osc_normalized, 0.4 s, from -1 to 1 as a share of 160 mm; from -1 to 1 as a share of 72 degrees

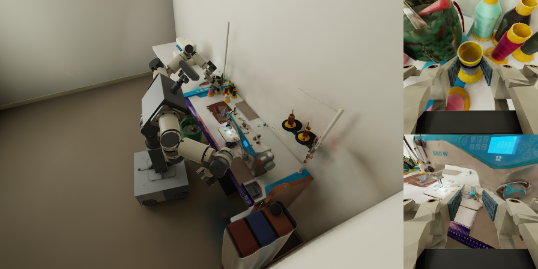R 560 -351 134, 79 51 -34, 54 -84 0, 36. L 718 472 69, 52 38 -77, 58 -81 0, 33. Base. Head 40 44. Camera 183 -1080 1254, 15 63 -76, 97 -23 0

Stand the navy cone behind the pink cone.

[0.000, 0.000, 0.000, 0.000, 0.000, 0.000, 0.06, -0.007, -0.001, -0.047, 0.000, 0.000, -0.002, -0.37, 0.000, 0.000, 0.000, 0.000, 0.000]
